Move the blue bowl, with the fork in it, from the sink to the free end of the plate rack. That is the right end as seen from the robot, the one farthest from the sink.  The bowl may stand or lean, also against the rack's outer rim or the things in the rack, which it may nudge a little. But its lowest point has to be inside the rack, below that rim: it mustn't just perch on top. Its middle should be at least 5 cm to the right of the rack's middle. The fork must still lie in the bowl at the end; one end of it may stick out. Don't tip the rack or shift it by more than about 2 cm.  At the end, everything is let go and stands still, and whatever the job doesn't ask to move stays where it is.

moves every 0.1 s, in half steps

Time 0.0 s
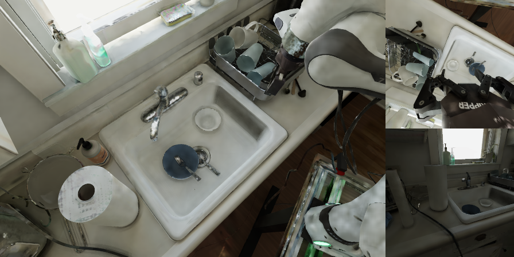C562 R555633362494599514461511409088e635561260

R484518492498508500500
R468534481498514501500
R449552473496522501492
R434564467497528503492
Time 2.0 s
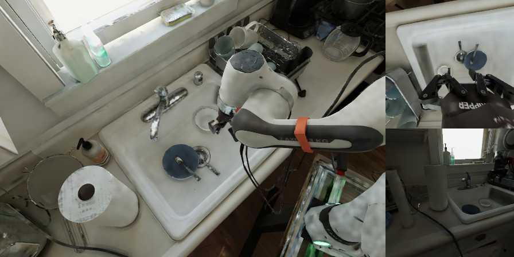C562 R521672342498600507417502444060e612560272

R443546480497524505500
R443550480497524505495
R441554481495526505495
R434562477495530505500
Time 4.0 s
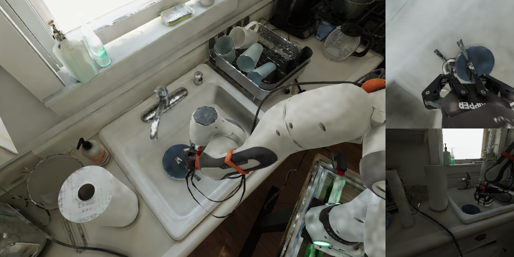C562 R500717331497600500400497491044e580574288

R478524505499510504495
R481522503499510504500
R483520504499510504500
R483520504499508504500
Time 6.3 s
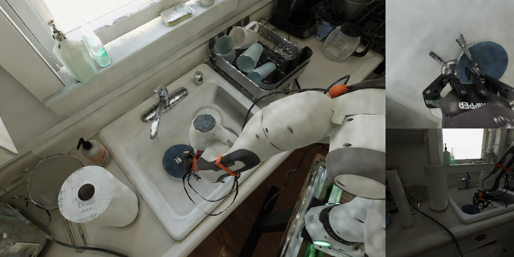C562 R499732332496600500400496500039e571582293

R501544504
R497522505
R494508507
R495502505
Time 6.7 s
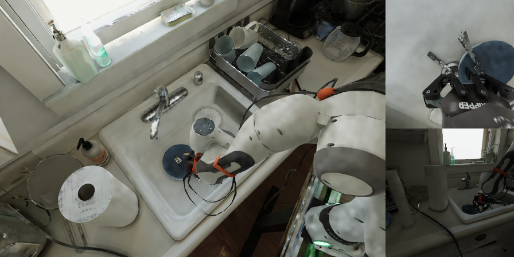C562 R499737333496600500400496500039e569585294

R497502503
R499502504500496502462
R501502502500496502462
R501502502500496502465
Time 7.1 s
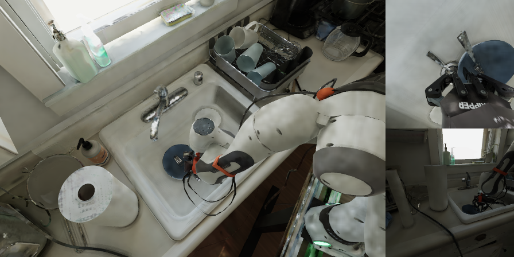C562 R499737333496600500400496500020e569585294

R501502502500496502475
R501500502500496502486
R500500500500498502495
hold
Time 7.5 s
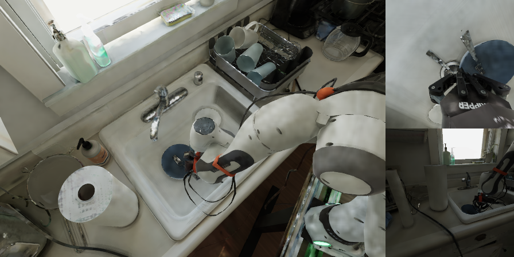C562 R499737333495600500400495498005e569585294

hold
R503502497
R503502497
R503502497
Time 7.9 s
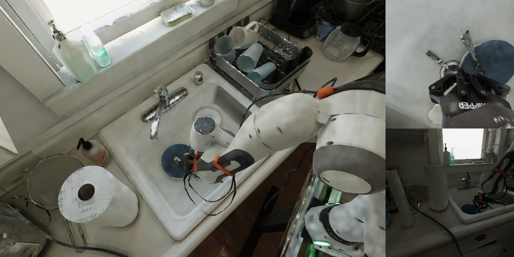C562 R499737334494600500400494498005e569585295

R503502497
R503486497499500504496
R503470497499500506496
R505440497499500512496
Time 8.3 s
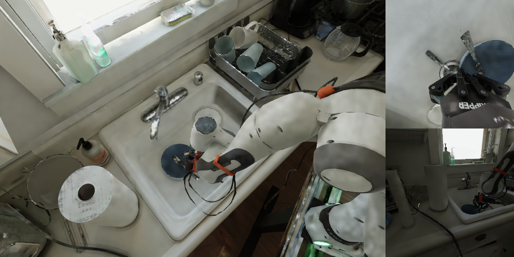C562 R498736333492600500400492498005e570585295

R506414500500500515496
R522386510500498516496
R537368518499498518497
R549370527500498516497
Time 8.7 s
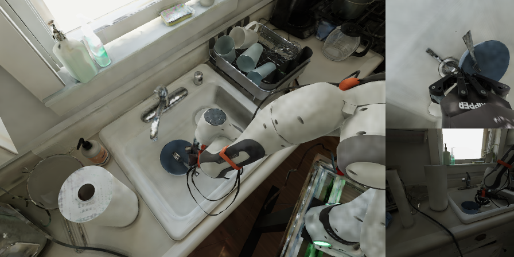C562 R499725336484599499401484498003e577579295

R557380529503500513497
R548414514502500507498
R533444498
R518466484
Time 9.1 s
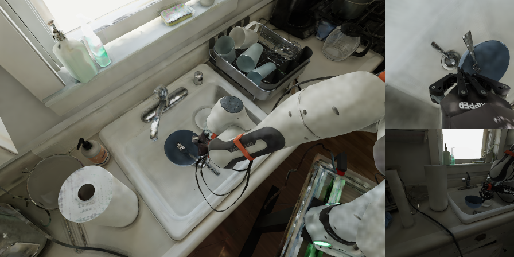C562 R504714341479598501402479499003e587572293

R509478482
R506480485
R504478491
R506478493
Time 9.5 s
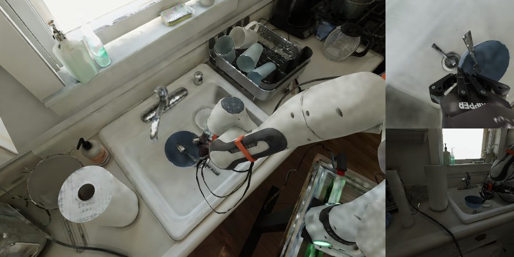C562 R505713339479598500402479498003e587571292

R503482495
R503488497
R502496499
hold
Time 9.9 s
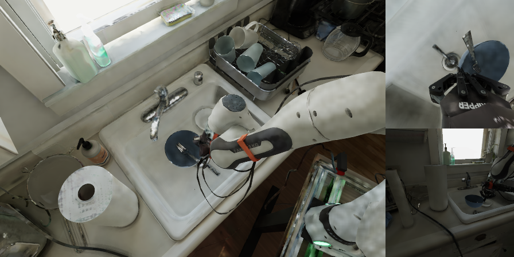C562 R505711339479598500402479498003e589570290

R500506500
R498506501
R498504501
R497504503
R497504503
R497504503
R497504503
R497504503
R507488514
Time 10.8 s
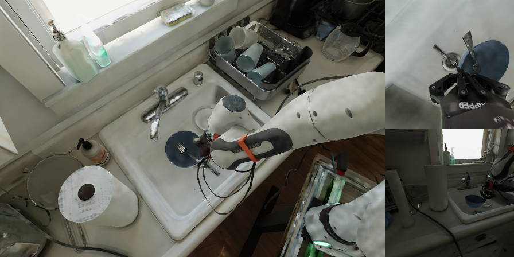C562 R506711338479598500402479498003e589570290

R516474527
R532446545503502503498
R545420559
R559392570505502503498
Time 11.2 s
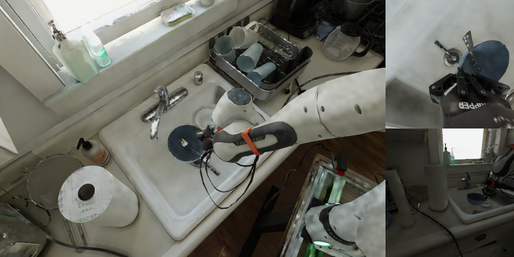C562 R508708344479598501402479499003e591569289

R570378575506502501498
R576370575506502501498
R580370574506502501498
R580374576508502502498
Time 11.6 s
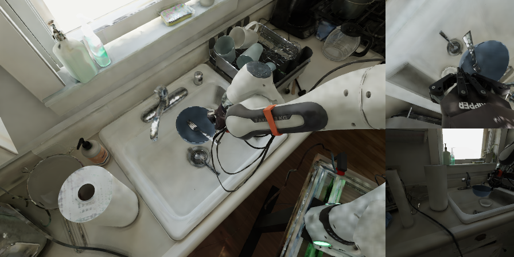C562 R519689357476597505403476501003e603563283

R579376578508502500498
R579380578508502500498
R579380580509502498498
R580382582509502498498
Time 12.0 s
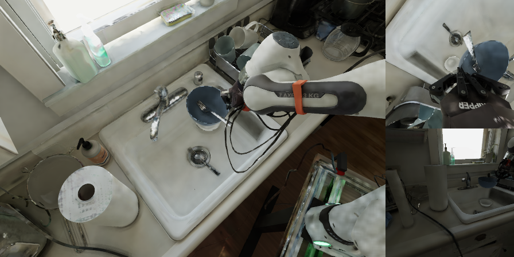C562 R530671369474596509404474502003e611561277

R580382584509502496498
R579384586509502496498
R581386588509502496498
R583392595509502496498
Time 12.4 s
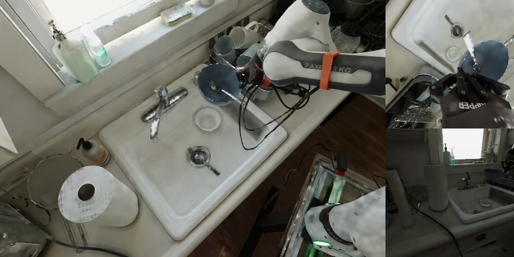C562 R540654381473595513404472503003e616560274

R588398601509502496498
R583418595509502496498
R577436587508502494498
R571450580508502494498
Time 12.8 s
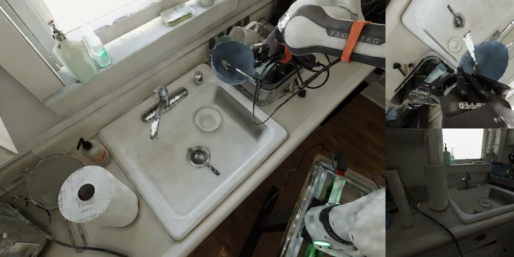C562 R552642394471594518405470503003e618560274

R550470562506502493498
R549476566506502493498
R554480571506502493498
R564478582506502493498
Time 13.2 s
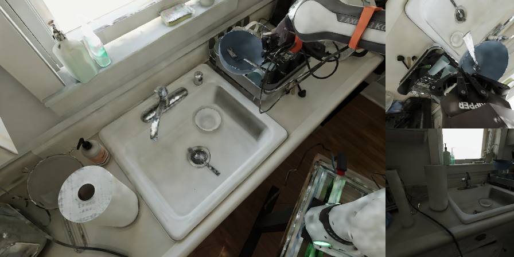C562 R557638401471594521405470504003e618560276

R553482569504502493498
R554486573505502495498
R555488578505502495498
R561488586507502498498
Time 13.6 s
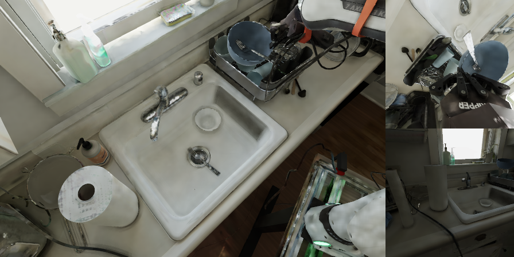C562 R565635409473593524404471504003e618561279

R550490572
R551494575506502500498
R552494579507502498498
R559494587509502498498
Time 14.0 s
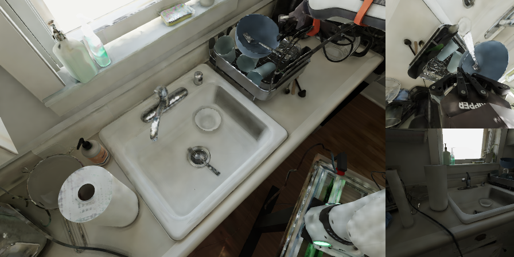C562 R573635418473592527404471504003e617562284

R547496574507502498498
R550496579508502500498
R553496584508502500498
R561496594511502499498
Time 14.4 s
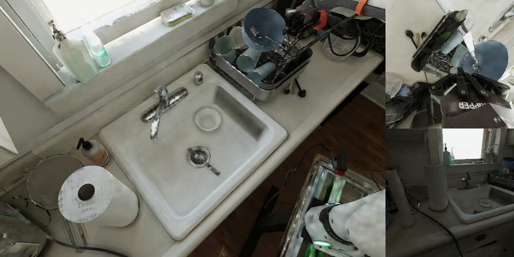C562 R580634426472591529405470503003e616563289

R550496581509502498498
R554502582509502498498
R555504586509502498498
R563506592509502498498
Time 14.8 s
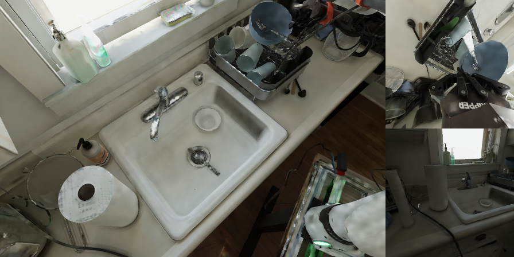C562 R589634437472590533405469502003e614565295

R554506580507502498498
R556512580507502498498
R558516581507502498498
R565520586507502496498
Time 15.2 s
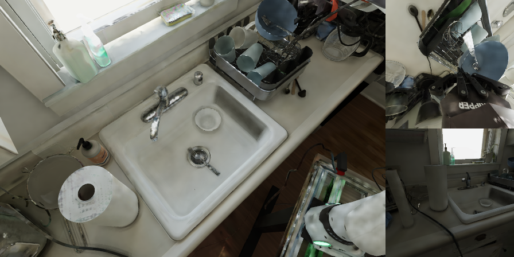C562 R597636445472589536405469502003e614569302

R554516573505502495498
R548530570505502495498
R540538562506502493498
R537542559506502493498
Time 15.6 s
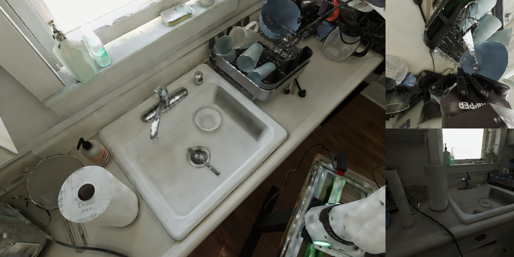C562 R603641452474589537404471502003e613572308

R534540554506502493498
R529528547505502495498
R525524539505502495498
R520520534505502495498
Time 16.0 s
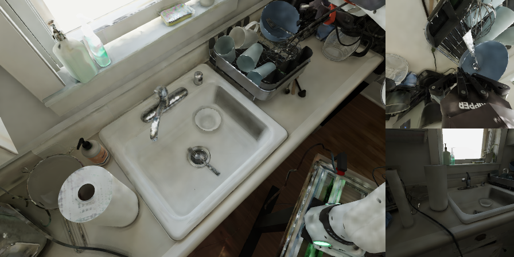C562 R605646456476589538404473502003e613575312

R519518532505504495498
R517518529505504495498
R516518527503502495498
R516518525503502495498
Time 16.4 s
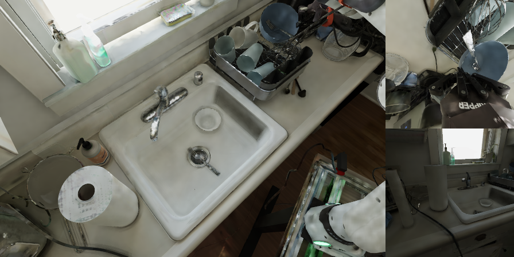C562 R606649457477589538403474502003e612576314

R516518525503502495498
R516514525505502495498
R515508522505502497498
R514504520
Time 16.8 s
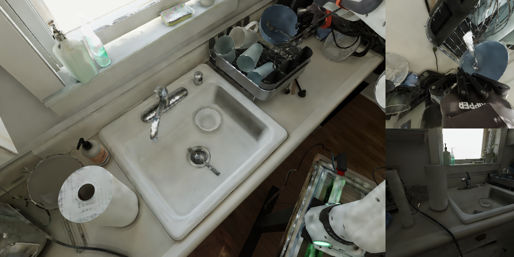C562 R606651458478590539403475502003e612577315

R512500519
R512500519
R512500519
R511500515
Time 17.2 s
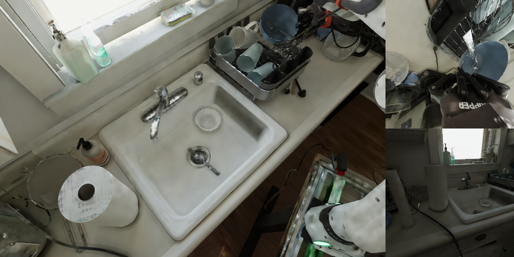C562 R607651459479589540403476502003e612577315

R507502512
R504502507
R499500504
hold
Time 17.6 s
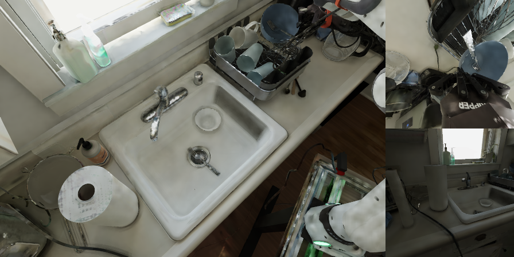C562 R608651461479589540403476502003e612578316

R496498499
hold
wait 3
R502506499500502494498
R502512500499502489498
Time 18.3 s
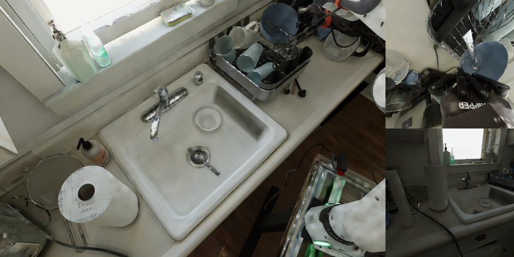C562 R608651461479589541403476502003e612578316

R504520501499504481498
R506526501498506477498
R506524501497508479498
R506522500498508477498
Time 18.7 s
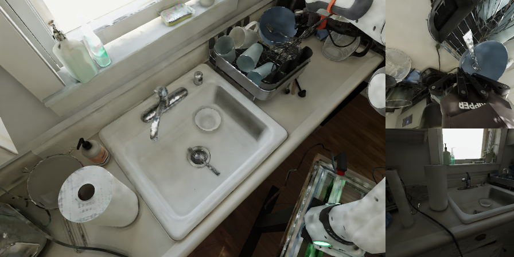C562 R608654461486591540401484502003e610579317

R509518498498508475498
R509512496499510473498
R507508496499510471498
R506506493499510471498
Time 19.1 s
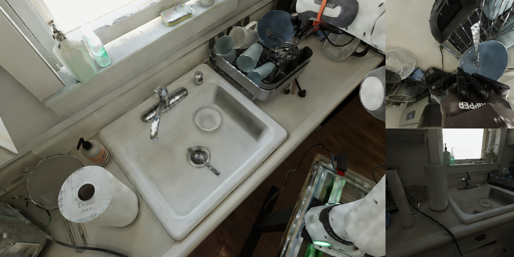C562 R607656461498592540400496505003e607580317

R506504493499510471498
R506502493499510471498
R508502494499510471498
R510500494498510475498
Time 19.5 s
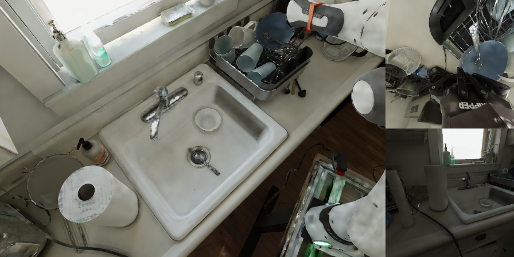C562 R606657461510591539401508507003e603580317

R509500496497508479498
R513498497498508485498
R516498496497508487498
R518498494496506491498
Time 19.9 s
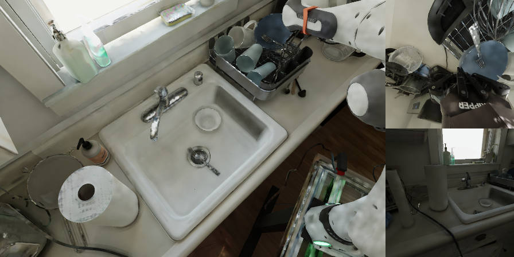C562 R605657461514591540401512508003e601581317

R518500494496506491498
R518500494496506491498
R516500496498506493498
R511502497497504495498
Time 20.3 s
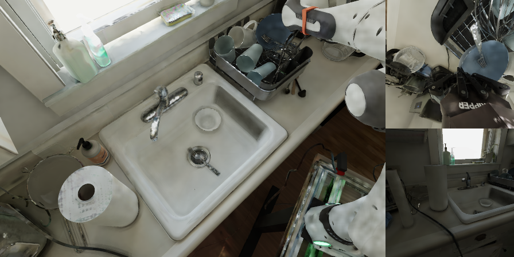C562 R607656460517591538402515510003e601581317

R507504498
R507504498
R506504500
R504506499
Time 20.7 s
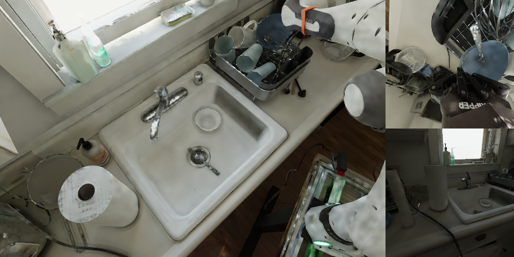C562 R607656460519591538402516511003e600581317

R504506499
R504506499
R504506499
R504506499
R504506499
R504504499
R504504499
R502504499
R502504499500500500528
R502504499500500500528
R502504499500500500525
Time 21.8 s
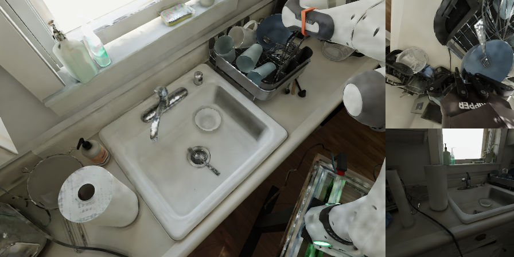C562 R609658460520591537402517511020e600582317

R492496500501498502515
R484486500503498503505
R482482499
R484482500
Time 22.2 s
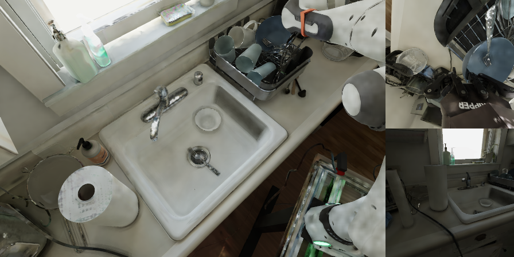C562 R610659460520591536402517511031e600582318

R486484499
R490488499
R492496498
R497502497
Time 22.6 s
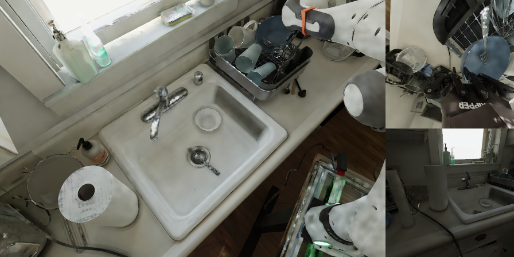C562 R608656461519591538402516511031e600581317

R499506498
R496496491505500505500
R494484484508500508500
R489466468515500514500
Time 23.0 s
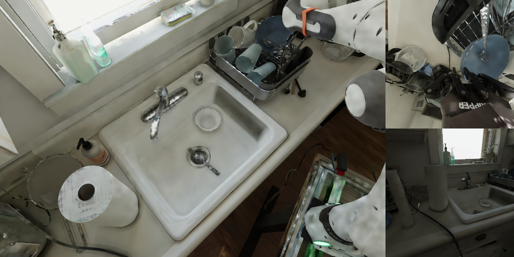C562 R607655461518589541402515511031e601580315

R485450453520500518500
R487428431518500517514
R491414413515500516514
R496404402509500513527
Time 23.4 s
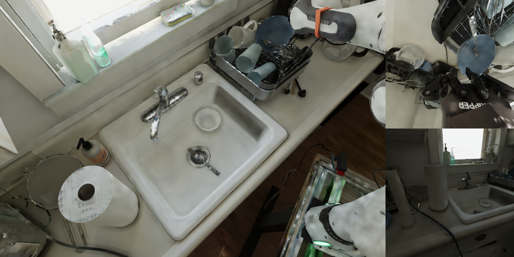C562 R605644455511586550401506512044e605572305

R501400399506500510518
R503412408504500507526
R505426417503500505518
R507460438499500504509
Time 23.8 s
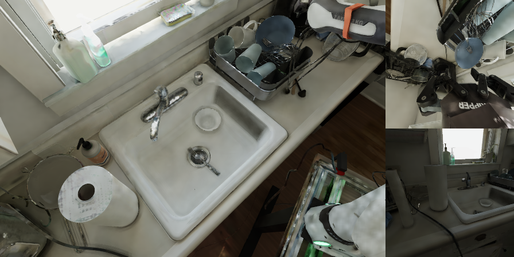C562 R604629444508583555401502511071e613564292

R508486459
R510504476494502500500
R512510486494504499500
R510510492495504497500
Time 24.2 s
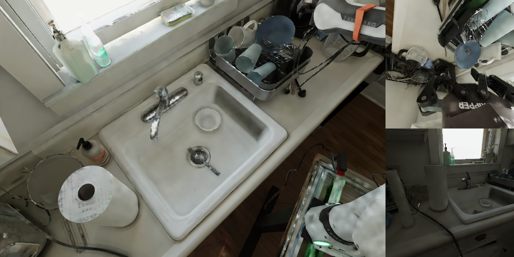C562 R604628440507584554401500511071e616563288

R509504496
R506500500
R504498501
R503496503
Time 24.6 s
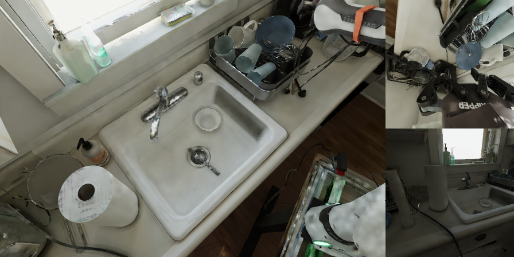C562 R605629440508585553401501512071e616563288

R501494504
R499494504
R499494504
R499496504
R499496504
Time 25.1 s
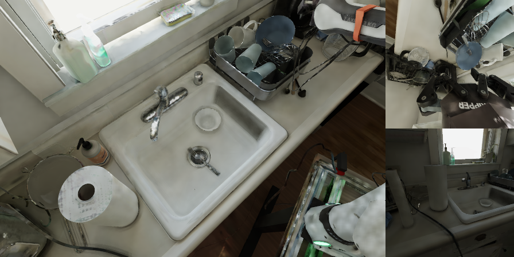C562 R605628440508585553401501512071e616563288

R501498502
R501500502
hold
hold
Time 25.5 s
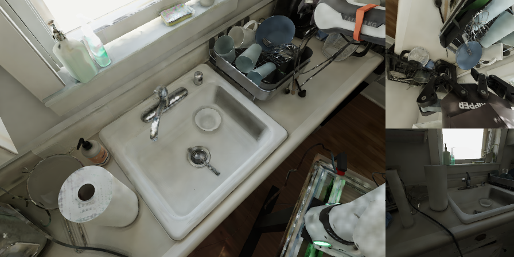C562 R605628440508585553401502512071e616563288

hold
hold
hold
hold
